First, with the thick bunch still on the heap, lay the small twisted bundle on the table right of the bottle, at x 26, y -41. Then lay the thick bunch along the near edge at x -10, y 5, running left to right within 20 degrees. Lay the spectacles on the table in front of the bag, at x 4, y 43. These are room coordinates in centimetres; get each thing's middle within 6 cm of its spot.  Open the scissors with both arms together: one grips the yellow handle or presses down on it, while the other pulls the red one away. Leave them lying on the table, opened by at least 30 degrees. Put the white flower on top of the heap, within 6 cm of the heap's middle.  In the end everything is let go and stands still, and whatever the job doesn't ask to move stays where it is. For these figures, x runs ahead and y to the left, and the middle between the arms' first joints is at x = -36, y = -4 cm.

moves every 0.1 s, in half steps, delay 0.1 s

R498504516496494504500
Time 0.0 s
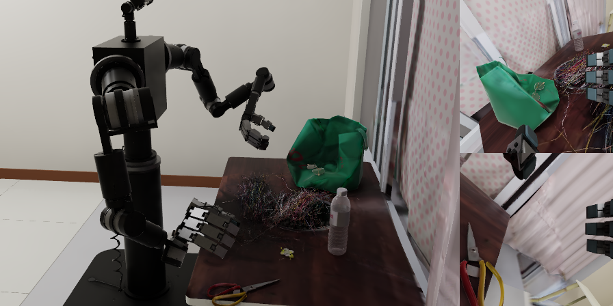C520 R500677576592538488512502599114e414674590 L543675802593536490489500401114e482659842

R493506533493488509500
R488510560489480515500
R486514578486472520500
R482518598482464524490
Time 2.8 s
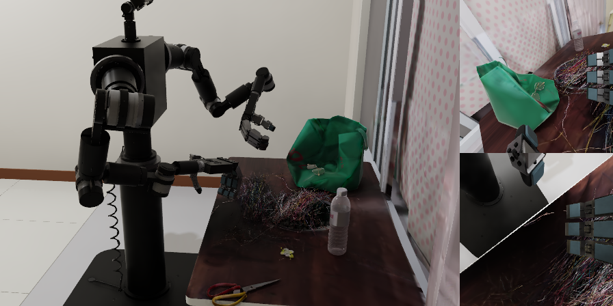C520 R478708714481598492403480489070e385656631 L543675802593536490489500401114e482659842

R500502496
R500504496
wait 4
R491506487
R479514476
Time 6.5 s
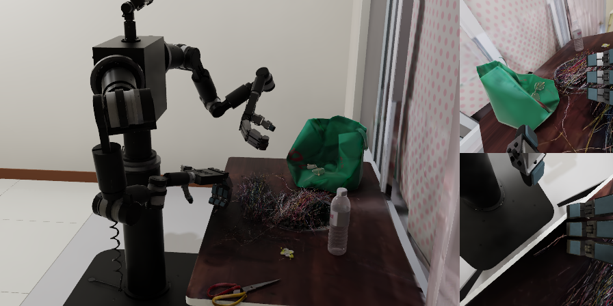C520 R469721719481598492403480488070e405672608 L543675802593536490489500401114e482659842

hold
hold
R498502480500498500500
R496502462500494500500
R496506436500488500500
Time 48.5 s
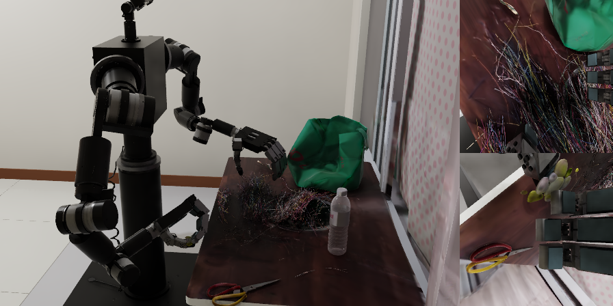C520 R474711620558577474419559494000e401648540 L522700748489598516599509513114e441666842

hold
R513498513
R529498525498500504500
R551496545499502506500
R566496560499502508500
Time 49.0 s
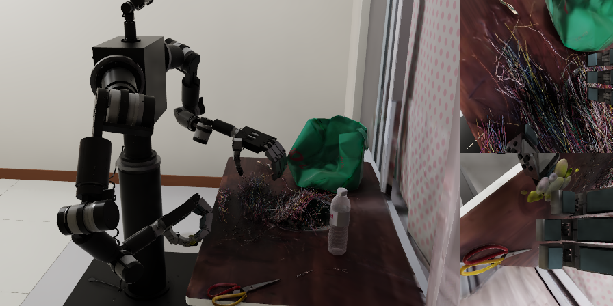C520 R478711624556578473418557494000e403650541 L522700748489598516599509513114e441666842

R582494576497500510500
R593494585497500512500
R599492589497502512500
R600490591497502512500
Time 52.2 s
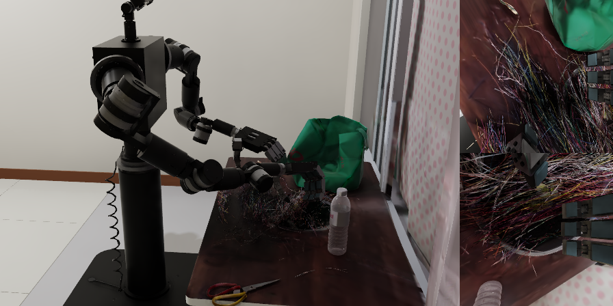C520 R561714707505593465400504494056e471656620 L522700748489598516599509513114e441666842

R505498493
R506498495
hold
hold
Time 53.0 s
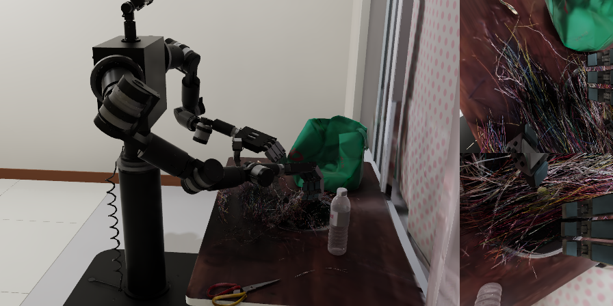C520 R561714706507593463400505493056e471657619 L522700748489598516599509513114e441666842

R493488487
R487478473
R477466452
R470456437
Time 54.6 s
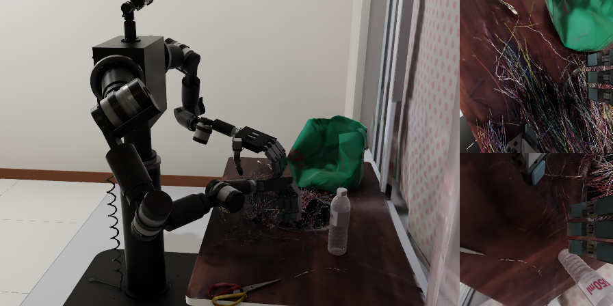C520 R526702637502596471401498487070e444650543 L522700748489598516599509513114e441666842

R448500379502498504500
R449498376502498504500
R453496374504498502500
R444502363500492500500e402420449
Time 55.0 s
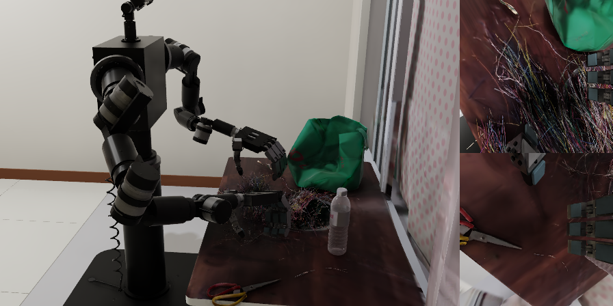C520 R516702617499597475401496488071e435629524 L522700748489598516599509513114e441666842

R430510340498490502500e395410452
R418518327496490504500e399406460
R429522354496494502500
R438518384
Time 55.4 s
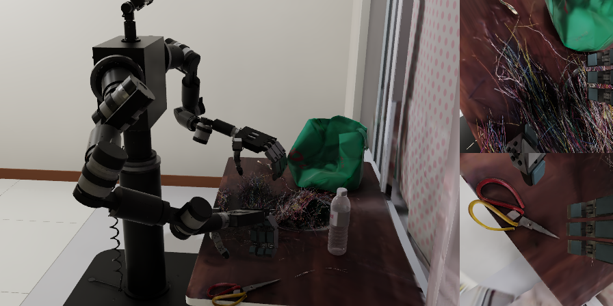C520 R504704590499597475402494483071e421616517 L522700748489598516599509513114e441666842

R440520387
R443522391502498504500
R451518410
R458516424
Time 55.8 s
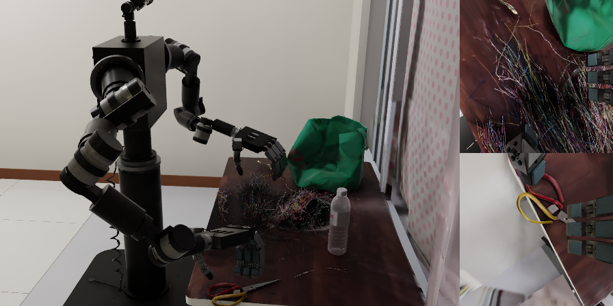C520 R493708567499597476402494482071e416608516 L522700748489598516599509513114e441666842

R469510449
R481508468
R491504487
R496502496
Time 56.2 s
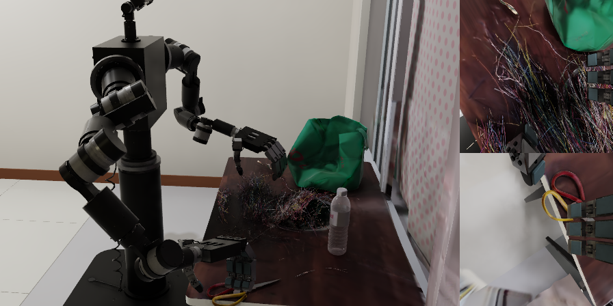C520 R487710557498597476402494481071e416606515 L522700748489598516599509513114e441666842

hold
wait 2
R490516501
R482534500
R482544502
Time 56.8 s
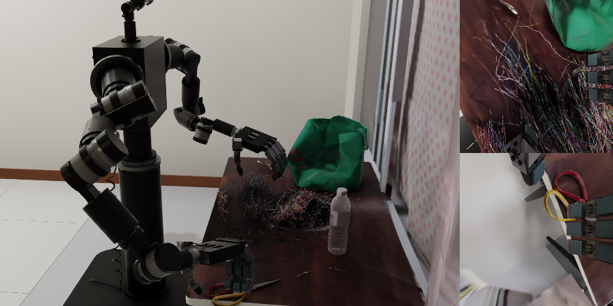C520 R485713556498597476402494481071e417608515 L522700748489598516599509513114e441666842

R486546501
R492538501
R496528502
R498514502
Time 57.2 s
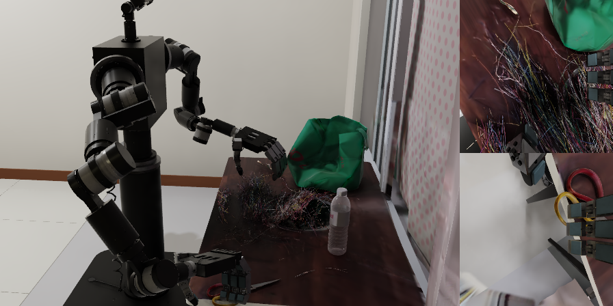C520 R484720556498597476402494481071e419613516 L522700748489598516599509513114e441666842

R498504502
hold
hold
R493502513 L491498489500502500500
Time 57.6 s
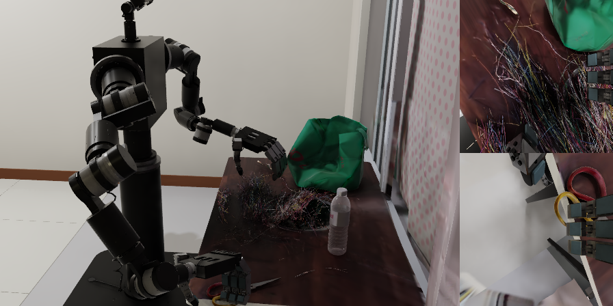C520 R484721557499597477402494481071e420614517 L522700748489598516599509513114e441666841

R489502527500504502500 L484498478500506500500
R486500540502506502500 L472498461500508500500
R484500544500506502500 L465498449502510500500
R483502552500508502500 L453496432502514500500
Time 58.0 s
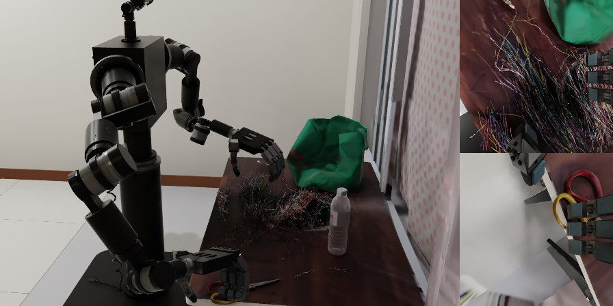C520 R482721564498597477401494484071e419613516 L516700740490598517599509507114e440668837

R486502558502512502500 L446494423502518500500
R488502561507514505500 L439494416502518500500
R490502565509514509500 L437494412502518500500
R496502565513514513500 L437494410502520500500
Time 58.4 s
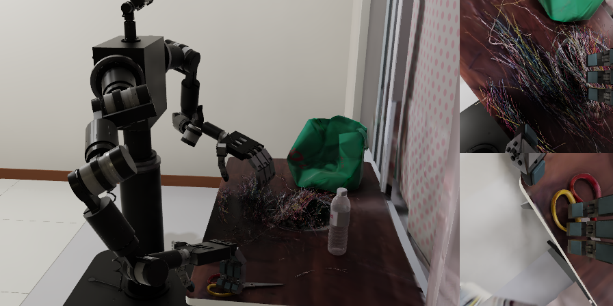C520 R480721575495598479401493492070e419614517 L506700726492598520600509496114e439670828

R500500564516516515500 L439494410502520500500
R502502564509514509500e483530512 L443496409502518500500
R502502564505512506500e478534516 L446498407502518500500e482504425
R497504567502514504500 L454504402502516500500e484500419
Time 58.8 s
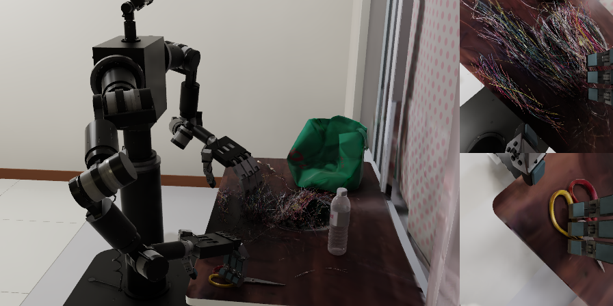C520 R481721588487598488401487501071e418619518 L493699707496597524598508482114e438672815

R505504566502514502500 L459510396500514502500
R511502565504512504500 L475516396502512500500
R515502565502512502500 L483518395502510500500
R518502562502512502500 L492520400500510500500
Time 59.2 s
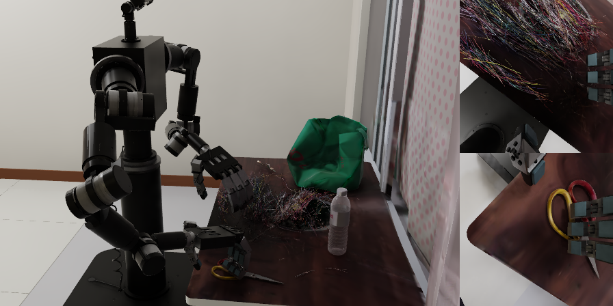C520 R485721602486598489401487512070e414629524 L486704683498596527595509472114e436670796

R518502562504512504500 L497520408500508500500
R522502562502510502500 L499516426500506498500e487478429
R522500562502510502500 L500512438500504498500e488480441
R517500549502508502500 L500510458
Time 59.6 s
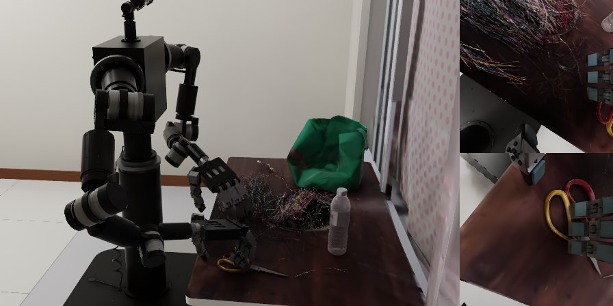C520 R490721615485598490403487519071e411640531 L484708667500596526594509467114e436667782

R514500535502506502500 L499506472502502500500
R508502519 L501500486
R501502508 L502498496
hold
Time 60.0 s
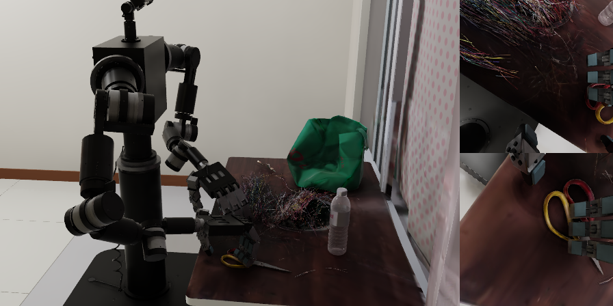C520 R492721619484598491403486522071e408646536 L484708663500596527594510466114e436665777

hold
hold
R498486500
R498472500
R486472501502508502500
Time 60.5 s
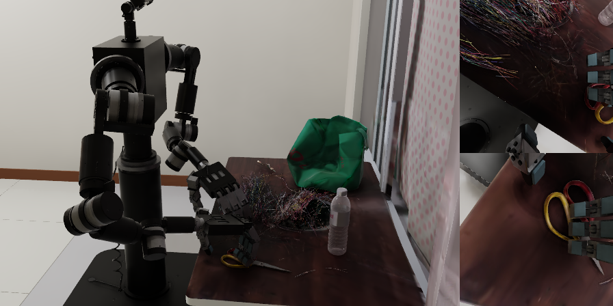C520 R491719620483598492403485521071e406646537 L485708663500596527594510466114e436665777

R476478498502516502500
R456488500502528502520
R442494502500538500520
R440498504502538502520
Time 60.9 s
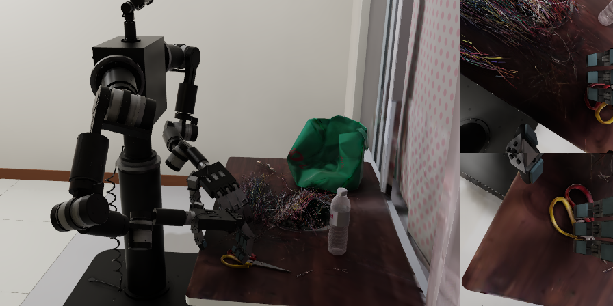C520 R485716619482598493408486536088e397646541 L485708663500596527594510466114e436665777

R448498503504534502513
R466510501502524500500
R478520502500514500500
R490524501
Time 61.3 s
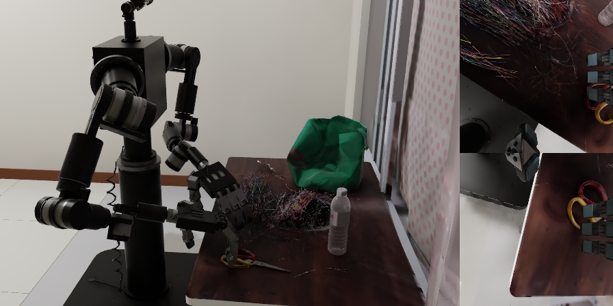C520 R475718619481598498418485555104e385649551 L485708663500596527594510466114e436665777

R498522500
R500514498
hold
hold
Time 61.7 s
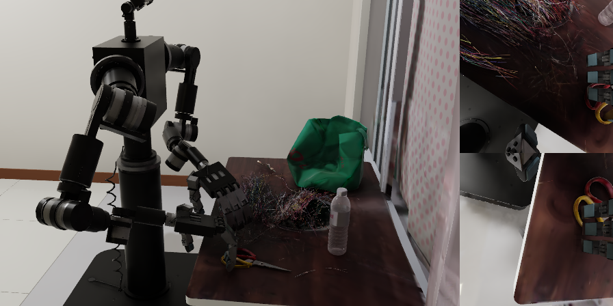C520 R475720619482598499418486556104e385650552 L485708663500596527594510466114e436665777

hold
L503508486498500498500
L507514469
L514520458498502496500
R500502500 L517520452495502494500e574492477
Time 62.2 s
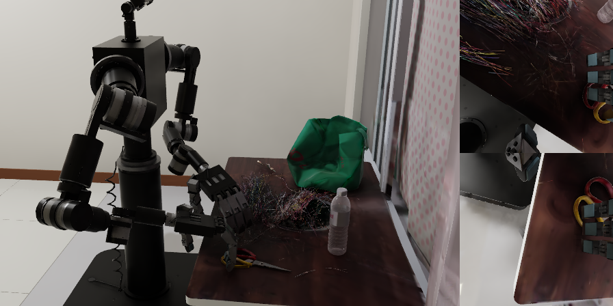C520 R475720619482598499418486556104e385650553 L485711657498597524594510467114e440664773

L522522458499502490500
R500502500 L520520462499500492500
L516526474
L509530487
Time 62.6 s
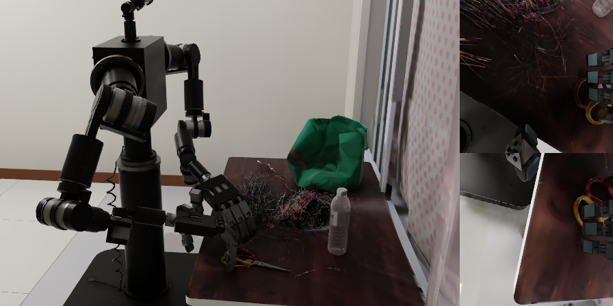C520 R475720619482598499418486556104e385650553 L488717649501598522594507466114e452661769

L506530497
L506528501
L517514510
L528502521
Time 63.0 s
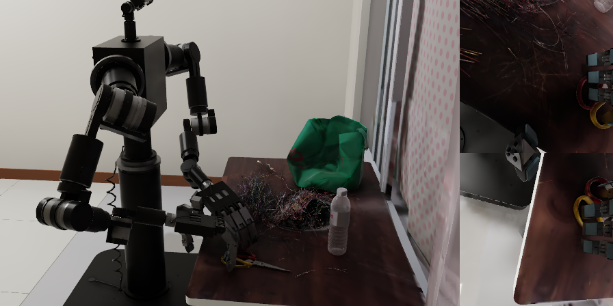C520 R475720619482598499418486556104e385650553 L490721649503597522594505466114e458659767

L539502526
L543502526
L548502521
L550502517
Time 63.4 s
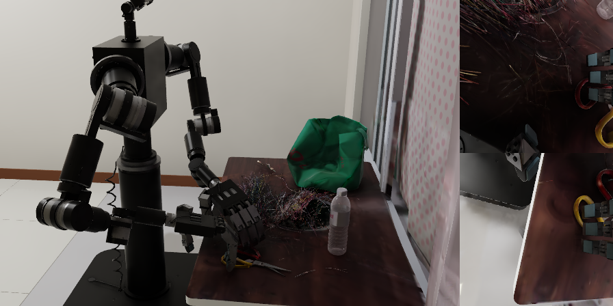C520 R475720619482598499418486556104e385650553 L497721654503597522594505466114e462661771

L553500511
L553500507
L547500503
L538500500
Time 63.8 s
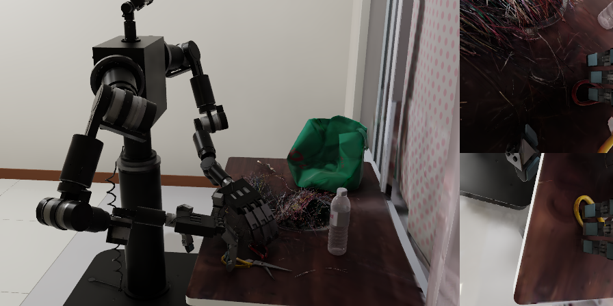C520 R475720619482598499418486556104e385650553 L508721656502598522594506467114e469659773

L522500500
L508500501
hold
hold
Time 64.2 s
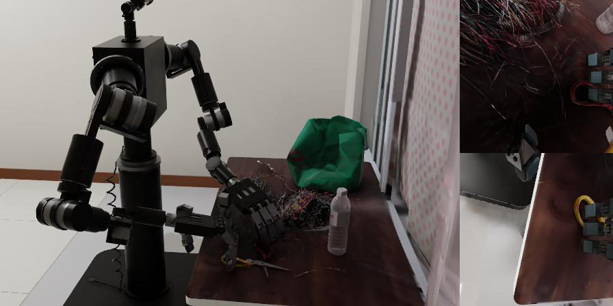C520 R475720619482598499418486556104e385650553 L512721656502598522594505467114e472658772

hold
R500484500 L500484500
R500468500 L498466500
R498452496 L494452505
R497444488 L491446511
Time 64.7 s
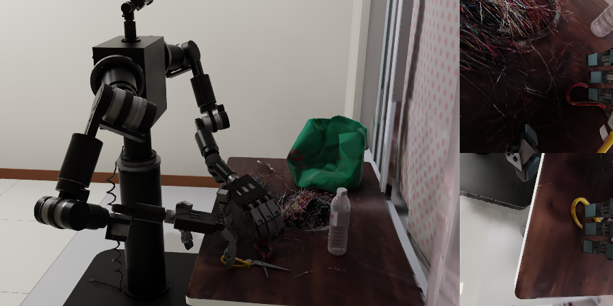C520 R475715619481598499418485556104e383647551 L513715657505597524594504466114e466660773

R495448470 L484456518
R496474478 L482472518495500507500
R493476473 L479468528495500507500e523516546
R489456451 L479450550
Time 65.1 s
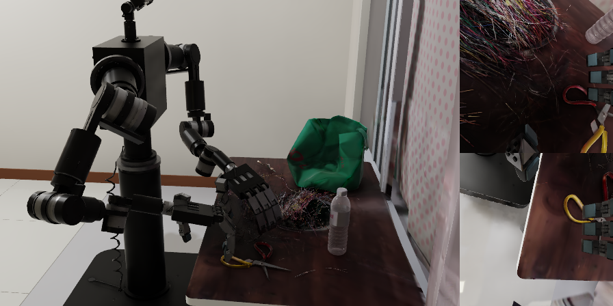C520 R473708615481598499418485555104e382641546 L510707660504597523594504465114e455664775

R487444429 L472442563
R487448433 L474448563
R486454441 L479452554
R490468459 L486468540
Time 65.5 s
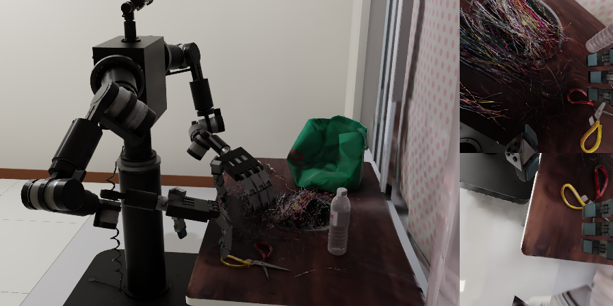C520 R471698602481598499418485556104e385628534 L505696672503598522594505466114e465667789

R495478472 L490480525
R499490486 L497492512
R500496496 L500496504
L500500500
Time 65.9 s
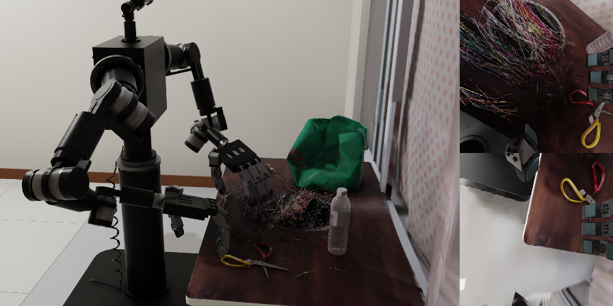C520 R470694597481598499418485556104e389620528 L504692677503598522594505466114e467667793

Le491502495
hold
hold
hold
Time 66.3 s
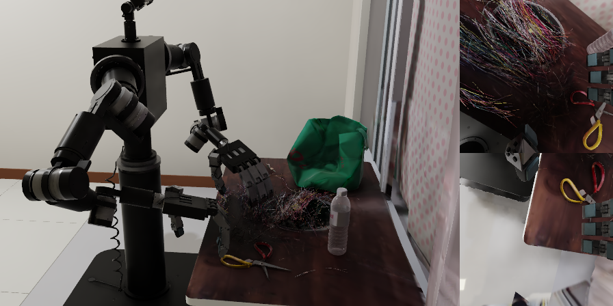C520 R470694597481598499418485556104e389620528 L504692677503597522594505466114e467667793

hold
hold
hold
hold
